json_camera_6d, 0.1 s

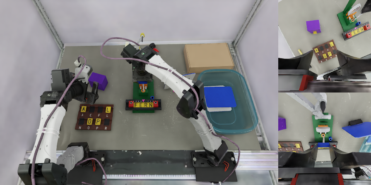R 19 -59 961, 7 11 99, 100 -2 -7, 44. L -237 0 881, 32 -22 92, 91 34 -23, 91. Camera 959, -4 -49 -87
{"right": {"position": [0.019, -0.059, 0.961], "rotation": [-0.010, -0.993, 0.114, 0.997, -0.018, -0.072], "gripper": 0.044}, "left": {"position": [-0.237, 0.000, 0.881], "rotation": [0.265, -0.914, -0.307, 0.911, 0.341, -0.232], "gripper": 0.091}}

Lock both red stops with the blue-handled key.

{"right": {"position": [0.017, -0.063, 0.955], "rotation": [0.004, -0.996, 0.092, 0.998, -0.001, -0.057], "gripper": 0.033}, "left": {"position": [-0.237, 0.000, 0.881], "rotation": [0.264, -0.914, -0.308, 0.911, 0.341, -0.231], "gripper": 0.092}}
